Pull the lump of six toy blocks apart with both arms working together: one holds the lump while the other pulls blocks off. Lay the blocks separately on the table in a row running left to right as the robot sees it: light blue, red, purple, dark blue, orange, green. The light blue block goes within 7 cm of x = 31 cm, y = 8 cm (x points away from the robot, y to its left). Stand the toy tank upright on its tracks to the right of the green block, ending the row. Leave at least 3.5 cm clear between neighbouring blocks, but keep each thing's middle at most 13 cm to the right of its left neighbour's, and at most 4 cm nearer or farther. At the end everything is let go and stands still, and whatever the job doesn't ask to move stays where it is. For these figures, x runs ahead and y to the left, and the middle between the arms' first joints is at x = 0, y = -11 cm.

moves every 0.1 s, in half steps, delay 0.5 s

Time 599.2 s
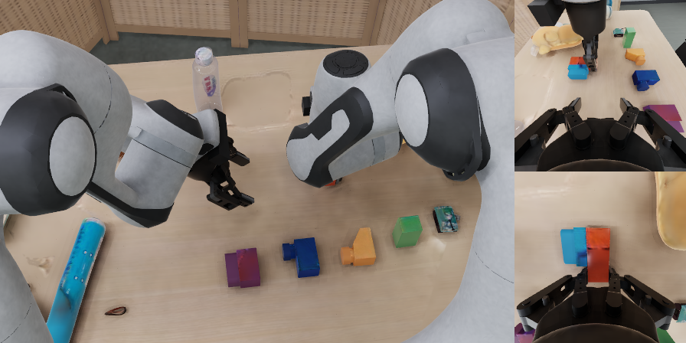C558 R533768413500600500599500510034e559618343 L497754405565576509511502401078e437619328

L564518556
L564522552
L564528538
L559530525
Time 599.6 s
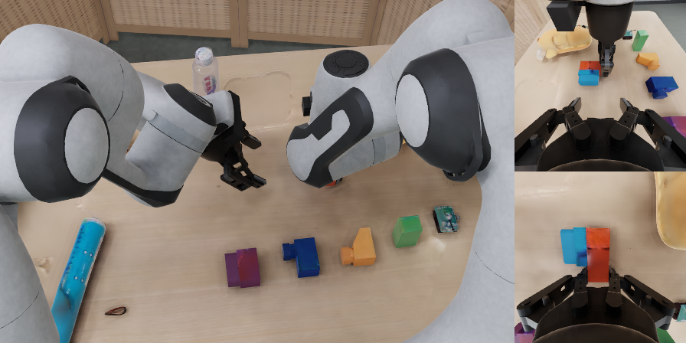C558 R533768412500600500599500510034e559618343 L502755414565576508511501401078e439624333

L551526514
L545520509
L539512509
L531500508
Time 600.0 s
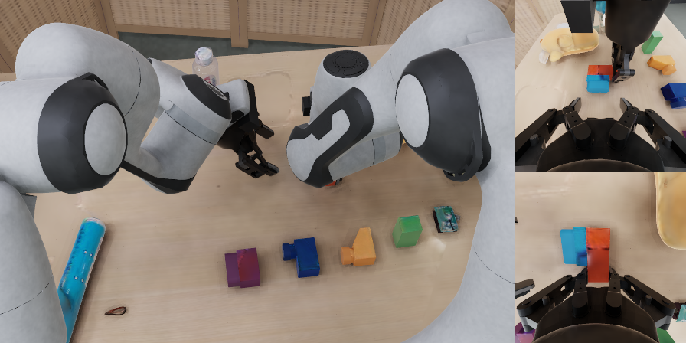C558 R533768412500600500599500510034e559618343 L508758421565576508511501401078e441630339

L529494507
L527492507
L528492505
L530494504
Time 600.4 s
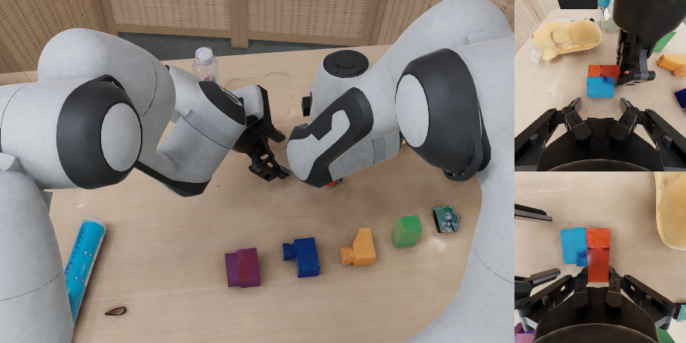C558 R532768412500600500599500510034e559618343 L514765423565576508511500401078e444636344

L532496504
L530492504
L526488503
L522486503
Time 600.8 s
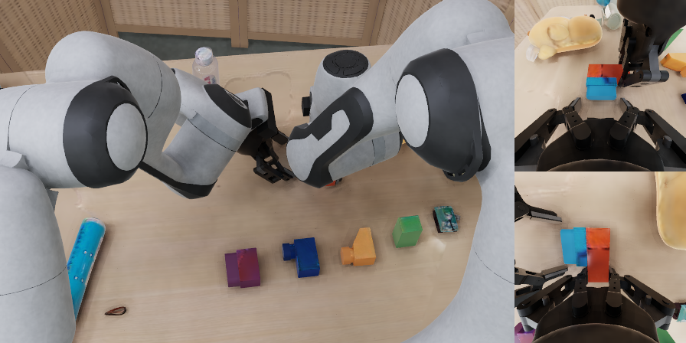C558 R532768412500600500599500510034e559618343 L515767424565576508511500401078e444639346

L520486502
L520486500
L520486500
L518486500
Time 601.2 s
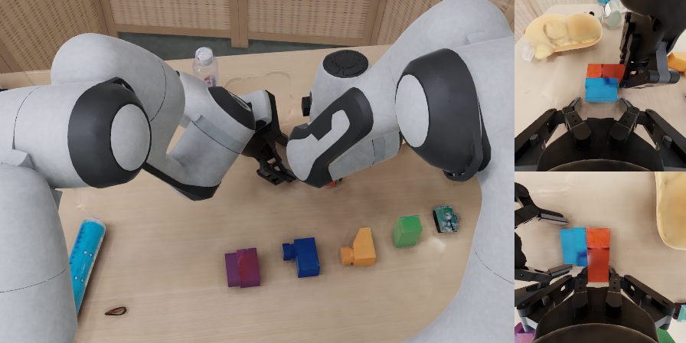C558 R532768412500600500599500510034e559618343 L517769424565576508511500401078e445640346

L512488501
L504490500
L498492500
L494494499
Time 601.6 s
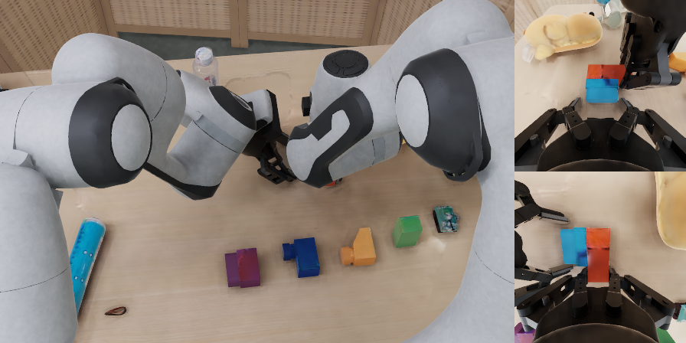C558 R532768412500600500599500510034e559618343 L517769424565576507511500401078e445640346

L494494497
L494494497
L496494496
L496496496
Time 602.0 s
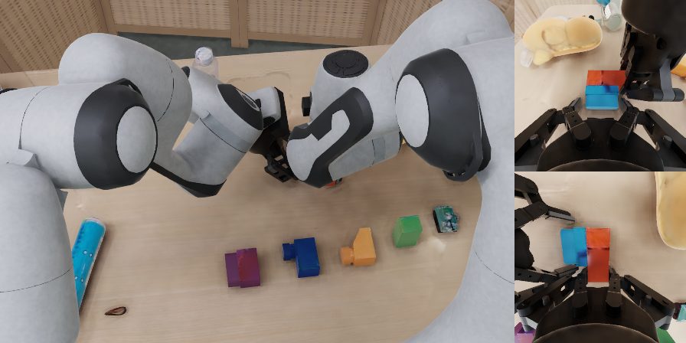C558 R533768412500600500599500510034e559618343 L520768425564576507511500401078e447640346

L499498494
L499500492
L499500492
L499500494
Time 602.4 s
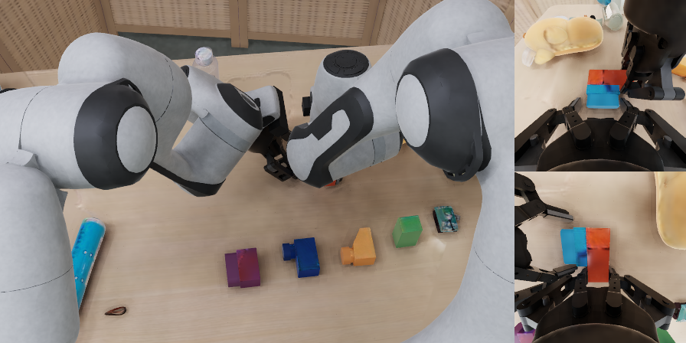C558 R533768412500600500599500510034e559618343 L520767425564577507511500401078e447640346

L498498496
hold
hold
hold
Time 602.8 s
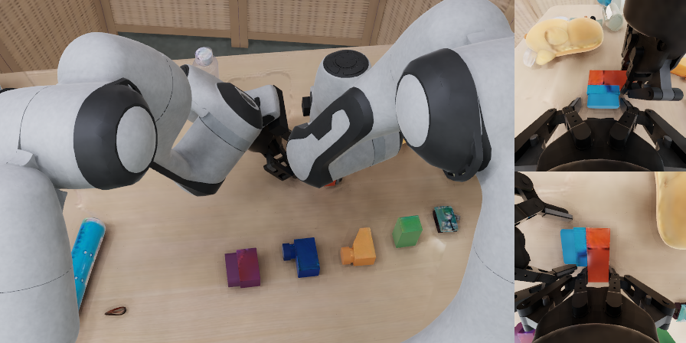C558 R532768412500600500599500510034e559618343 L520767425564577507511500401078e447639346

hold
hold
hold
hold
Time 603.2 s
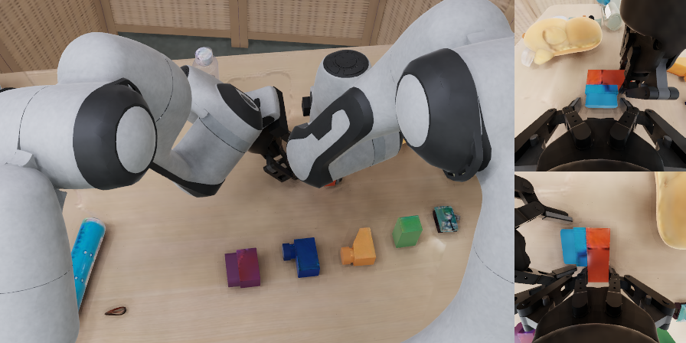C558 R532768412500600500599500510034e559618343 L519767424564577507511500401078e447639346

hold
L504498498500502498500
L506498497
L506498497500502500460
L504498498500502500460
L504498498500502500460
L504498498500502500460
L504500500502502500460
L504500502502500500460
L504500502502500500460
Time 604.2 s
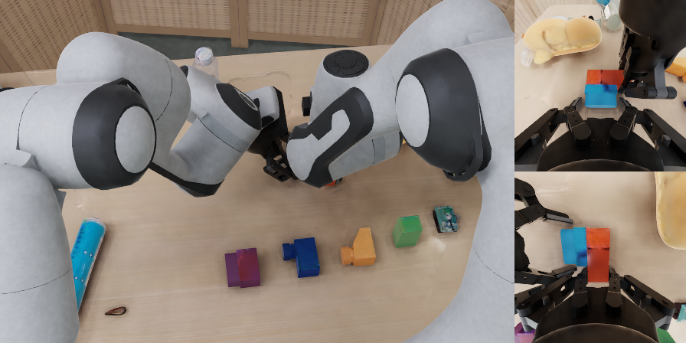C558 R532768412500600500599500510034e559618343 L519767424564577506511499401065e446639346

L502500502502500500460
hold
hold
hold
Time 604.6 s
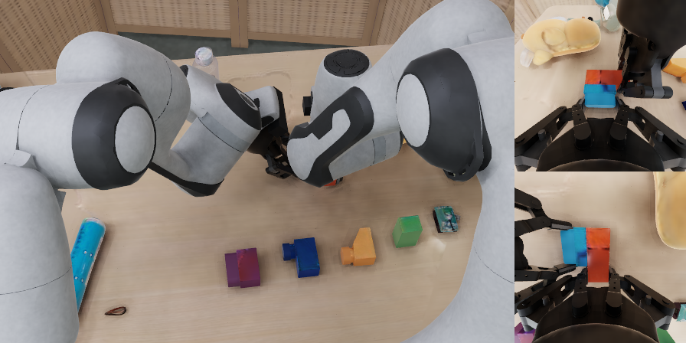C558 R533768413500600500600500510034e559618343 L520767424564576506511499401054e446639346

hold
L496500502
L492500501
L484498500
L476498497
L468498496
L464498498
R506502501 L462498498
R510504501 L460496497
R512504501 L460492497
R512504499 L458490497
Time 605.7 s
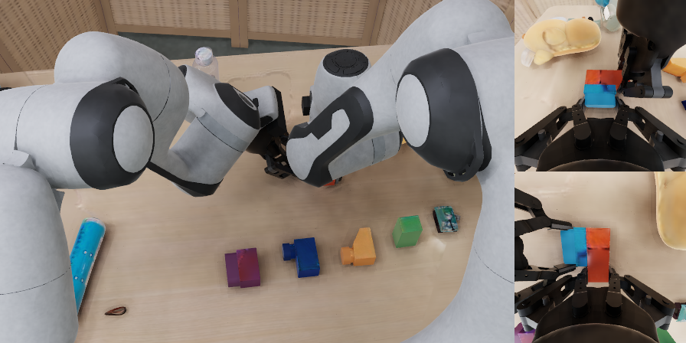C558 R532768413500600500599500510034e559618343 L519766424564576506511499401054e446639346

R508472501 L466478496
R502440500 L475468491
R498416500 L483462488
R478402481 L476432479
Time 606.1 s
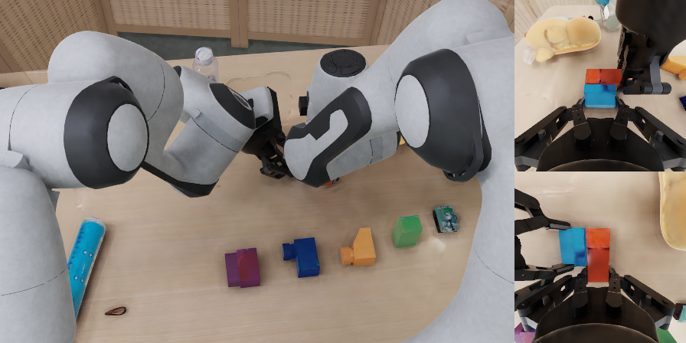C558 R532768412500600500599500511034e559618343 L516766424564576507511500401054e444638345

R460396461 L467406470
R443422439 L447420451
R437448422 L432444431
R436470414 L421472416492498499490
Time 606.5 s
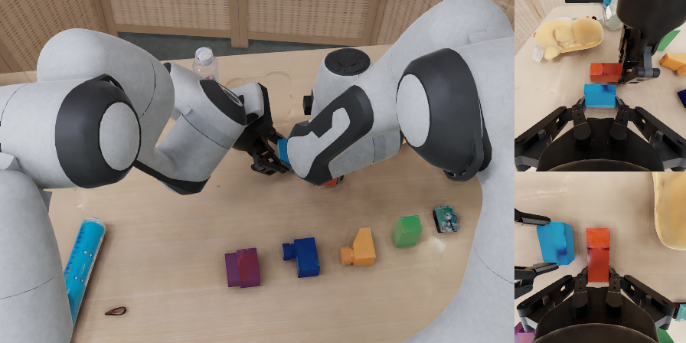C558 R533765413500600500600500510034e559617341 L512763424564577508511501401054e443634343

R436482412 L418490410494498499490
R435486416 L420496410
R435484420 L422494412
R434484424502502500490 L424492412
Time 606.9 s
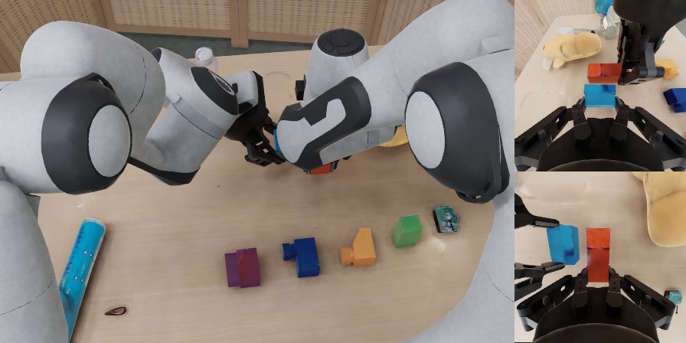C558 R526755410499600500599501511034e558612333 L508752422564577508510502401054e441627337

R434482426 L426488415
R434484428 L425488417
R434484428506504501490 L427486419
R434484428506504501490 L427486419
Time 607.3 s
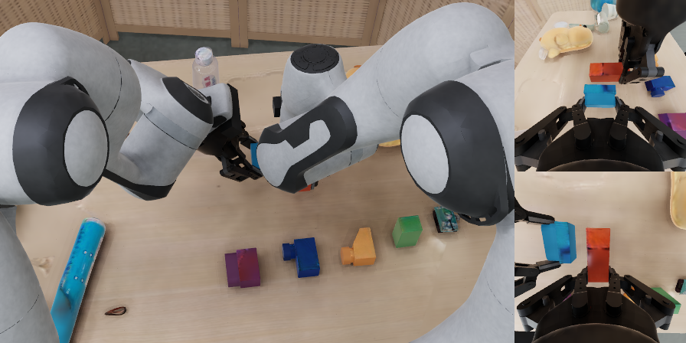C558 R517755399500600498599500512034e555609329 L497753410563577507510500401054e438620329

R434484426506504501490 L427486421
R436484428506504501490 L427486421
R436484428506504501490 L427486423500496496490
R438486430506504501490 L427486423500496496490
